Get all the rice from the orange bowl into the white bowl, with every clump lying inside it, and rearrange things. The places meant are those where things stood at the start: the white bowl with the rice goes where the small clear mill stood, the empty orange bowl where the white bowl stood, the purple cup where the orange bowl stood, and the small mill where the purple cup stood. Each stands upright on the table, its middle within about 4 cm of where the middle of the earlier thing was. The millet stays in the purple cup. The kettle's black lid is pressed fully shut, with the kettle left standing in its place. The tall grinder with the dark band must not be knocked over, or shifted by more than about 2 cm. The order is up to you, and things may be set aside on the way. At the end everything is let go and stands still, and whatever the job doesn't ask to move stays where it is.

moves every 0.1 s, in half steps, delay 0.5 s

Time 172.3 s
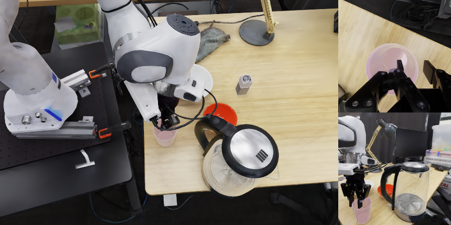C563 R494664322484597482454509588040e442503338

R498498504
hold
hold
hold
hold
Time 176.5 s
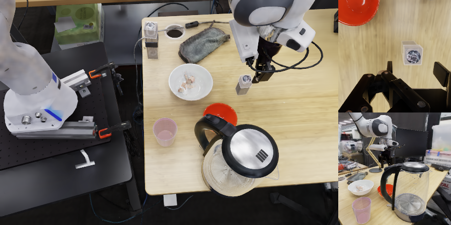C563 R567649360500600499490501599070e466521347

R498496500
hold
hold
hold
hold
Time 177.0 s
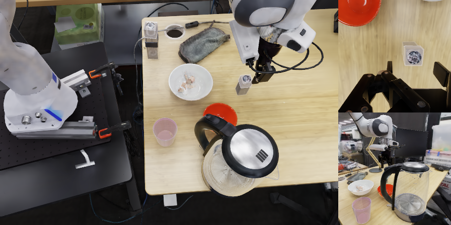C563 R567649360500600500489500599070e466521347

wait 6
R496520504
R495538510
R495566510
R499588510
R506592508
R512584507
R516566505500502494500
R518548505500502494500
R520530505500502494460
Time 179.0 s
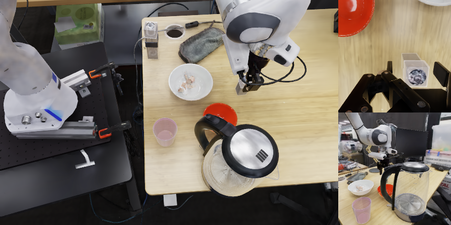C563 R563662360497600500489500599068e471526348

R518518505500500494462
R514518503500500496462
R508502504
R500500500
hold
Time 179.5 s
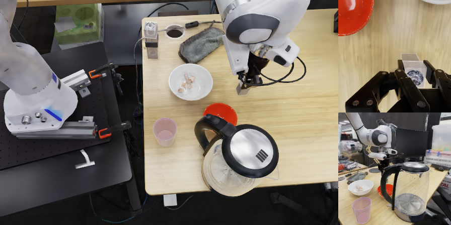C563 R564663361498600500489500599038e471527348

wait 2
R500480500
R500462500
R482430525500498500490
R463402548
R427396588500492502490
R389402616498490504490
R360416628496490506490
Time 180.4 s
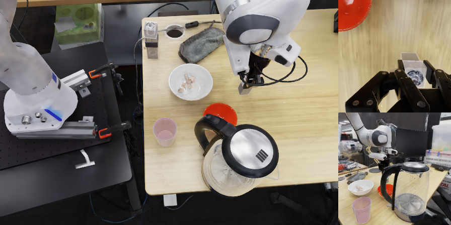C563 R566663361500600501489499599038e471526348

R344426627496490506490
R337430612494490506490
R336432598494490504490
R331432584492488502490
R327432574492488502490
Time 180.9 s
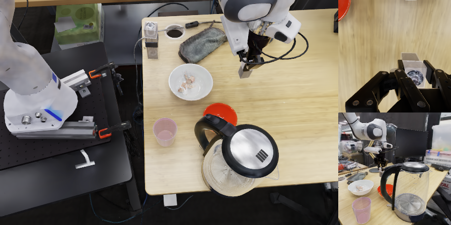C563 R562652375502600503485498599038e465521351

R320440561492488500490
R317446551492488498490
R325488538492490498490
R338528528492492496490
R379572509494494496490
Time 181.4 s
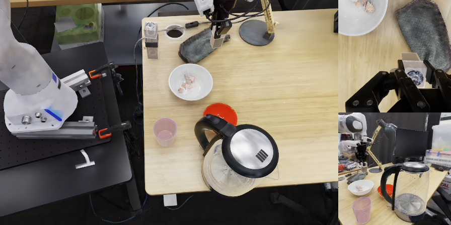C563 R537644402499600503477496597038e451510357

R416602495494496496490
R455598485494498496490
R481590483
R495568486
R501548486
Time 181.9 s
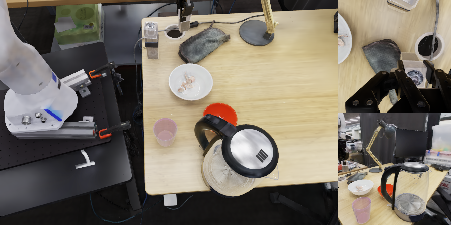C563 R508642418498600502470497595038e438504359

R503528488
R504516492
R504510494
R504510492
R504510492496498498532
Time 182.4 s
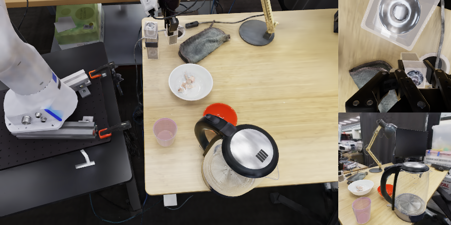C563 R500660418498600501469498595038e443508364

R506510492496498498532
R506510492496498498532
R506508492496498498524
R504504492496498498515
R504498492496498498505
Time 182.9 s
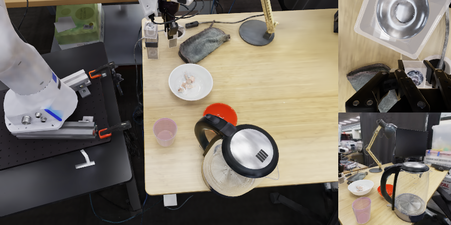C563 R500663418499600501469498595038e446510366

R502496492
R500496494
R498496496
R498496498
R498496498
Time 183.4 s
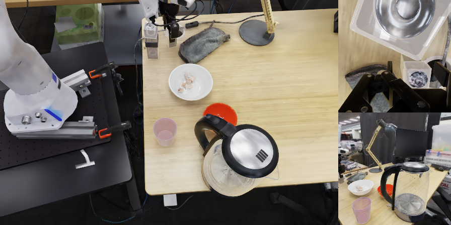C563 R500664418499600501469498595070e447511366

R498496498
R498496496
R498496498
R498496498
R498496498
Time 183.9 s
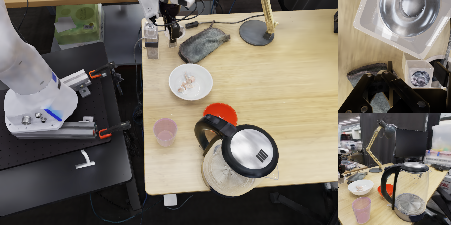C563 R501665417500600500469500595070e447511366

R498496498
R498496498
R496498496
R496498496
R496500496
R496500496
R496500498
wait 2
R498480500
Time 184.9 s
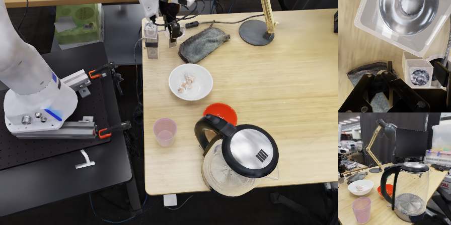C563 R501664417500600500469500595070e447511366

R498462502
R498420504
R498386508500502500500
R529392480486526503472
R561412452472550504472
R597452428460568506475
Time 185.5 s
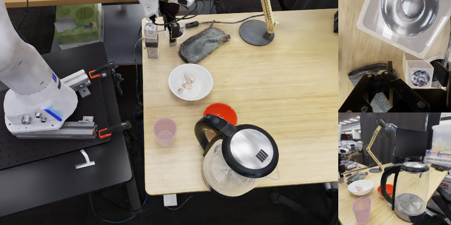C563 R501663417500600500469500595070e446510366

R621488419454576505485
R631516420450578505495
R635538426449578507500
R626554435451572507500
R618562443455566507500
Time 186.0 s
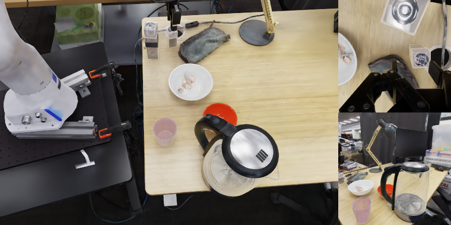C563 R504646412498599490483510598052e438505361

R593572453464550506500
R570580462472538504500
R541578478484522503500
R521574489490510501500
R510558499
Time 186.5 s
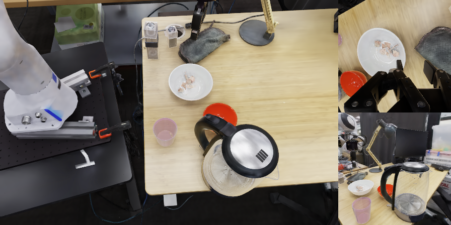C563 R523643392483592465529539587041e449512365

R506546504
R510536509
R513530509
R513528509
R513528509
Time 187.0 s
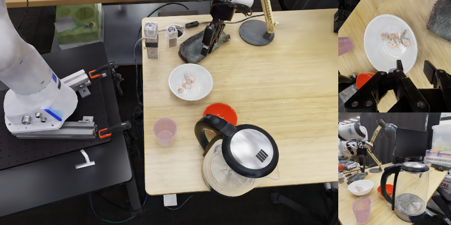C563 R531652383473586456545552573041e461524371

R513528511
R513528511
R513528511
R511522509
R510514505
R506504502
R504498500
R500494500
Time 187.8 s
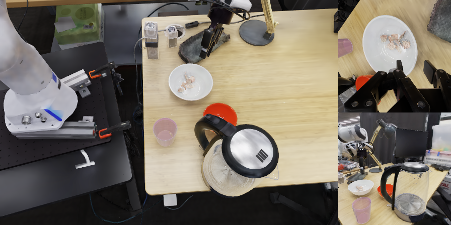C563 R531655383472585455545553572041e462526372

R498496500
R496496498
R496496498
R496496498
R496496498
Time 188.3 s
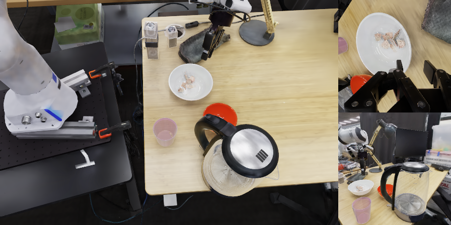C563 R533658384473585455545552572041e464528373

R496496498
R496496498
R496496498
R496498500
R496498500
R494498500
R494498500
R494498500
R496498500
R496500500
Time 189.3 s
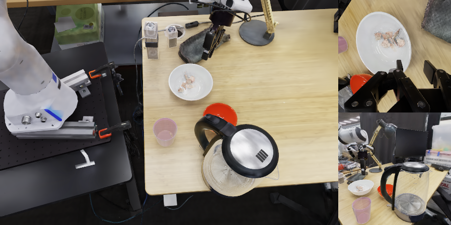C563 R533658384473585455545552573041e464528373

hold
hold
hold
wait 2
R490516497
R480530495
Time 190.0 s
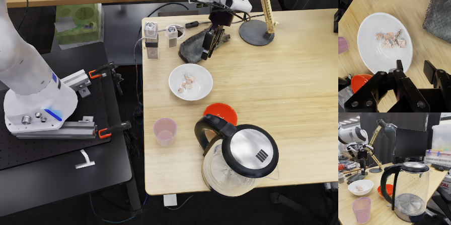C563 R533657384473585455545552573041e463528372

R473554484
R469570474
R476568472
R486562471
R495548478
R503538482
R507526488498504498460
R510520493498504498460
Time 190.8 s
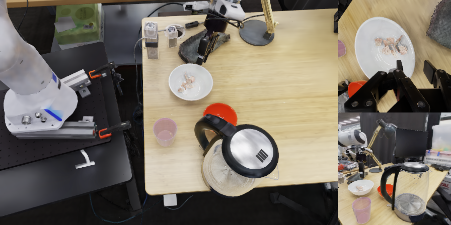C563 R528663382473585456544552574041e464528372

R512516495498504498461
R512516497498504498471
R510516497498504498481
R510516495498504498491
R510514497
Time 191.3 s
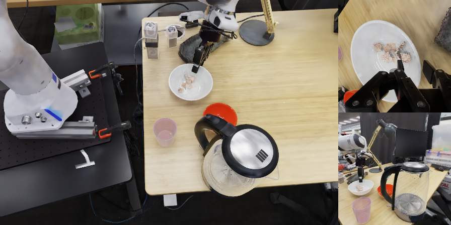C563 R525669379472585456543552574034e464529373

R510512499
R512496501
R516478501
R520468501
R522456503
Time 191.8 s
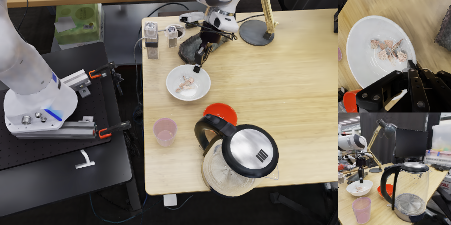C563 R525670378472586456544552573004e465529372

R516454503
R508452500
R500456498
R496460498
R494462498
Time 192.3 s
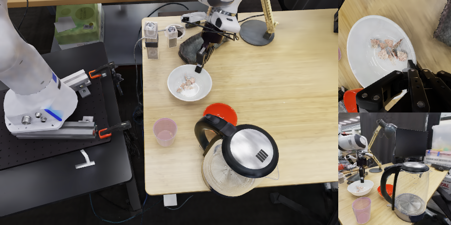C563 R527669378473586457546551573004e465530372

R492462496
R492464496
R492464496
R494466498
R494474500
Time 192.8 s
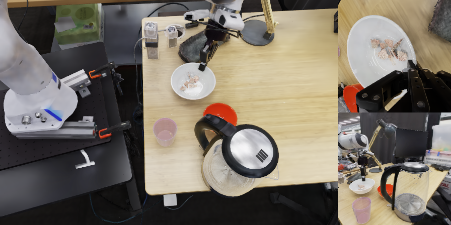C563 R530668379474587457547550573004e465529372

R496486502
R496498502
R496506500
R496508498
R496508498
R496508498
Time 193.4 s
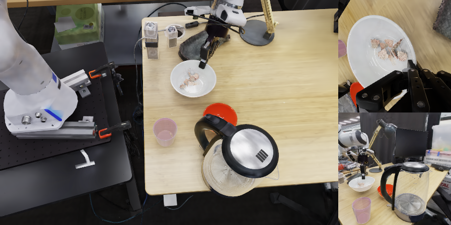C563 R530663378472586456546552572004e464528371

R498506500
R502504500
R504504502
R504504502
R504504502
